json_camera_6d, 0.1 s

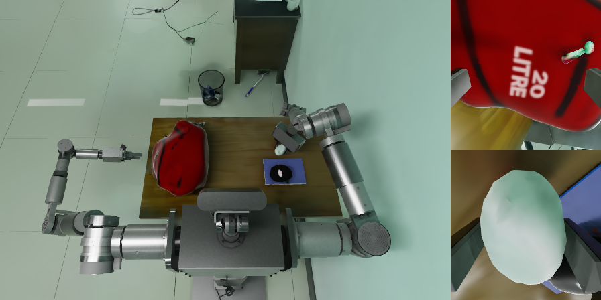R 290 -2 1450, -14 52 84, 72 64 -27, 49. L -423 31 1335, 93 5 38, 38 -19 -91, 80. Camera 1344, 0 -48 -88
{"right": {"position": [0.290, -0.002, 1.450], "rotation": [0.680, -0.569, 0.462, 0.720, 0.638, -0.274], "gripper": 0.049}, "left": {"position": [-0.423, 0.031, 1.335], "rotation": [-0.020, -0.981, 0.192, 0.379, -0.185, -0.907], "gripper": 0.080}}

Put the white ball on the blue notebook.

{"right": {"position": [0.330, 0.020, 1.439], "rotation": [0.712, -0.543, 0.445, 0.688, 0.665, -0.290], "gripper": 0.042}, "left": {"position": [-0.423, 0.031, 1.336], "rotation": [-0.021, -0.981, 0.193, 0.379, -0.186, -0.906], "gripper": 0.080}}
